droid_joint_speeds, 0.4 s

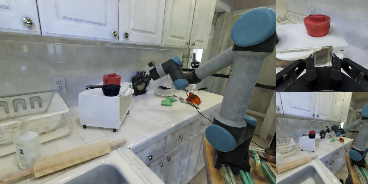R joints -214 -91 129 -176 -55 -28, 584 -60 227, 83 14 -55, 17 -98 1, 39. Camera 232 743 440, 38 -88 -30, -91 -41 5

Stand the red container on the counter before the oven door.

[0.40, 0.24, -0.35, -0.43, -0.45, 0.58, 0.00]
